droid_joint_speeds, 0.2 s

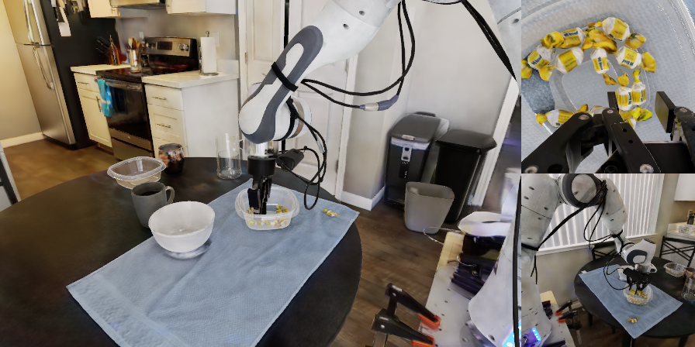R joints -14 31 8 -117 7 143 -29, 570 -37 38, -6 16 -98, -29 94 17, 39. Camera 130 571 502, 53 -74 -41, -82 -58 -1

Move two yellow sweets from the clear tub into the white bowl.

[0.00, 0.00, 0.00, 0.00, -0.01, 0.00, 0.02, 0.56]
